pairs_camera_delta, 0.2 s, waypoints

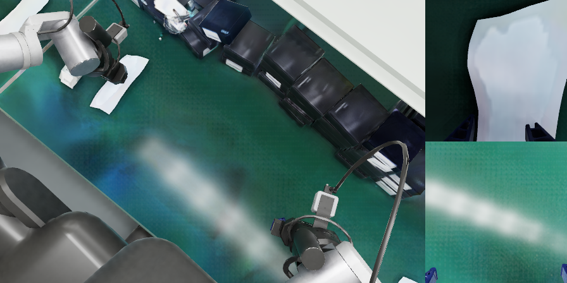R 208 194 869, 10 -13 99, 95 31 -6, 94. L -269 -183 1064, 10 4 99, 87 48 -11, 38. Camera 1026, 0 -20 -98

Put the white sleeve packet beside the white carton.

R: position x=+0 y=+0 z=+0 | L: position x=+0 y=+0 z=+0 grip=-8
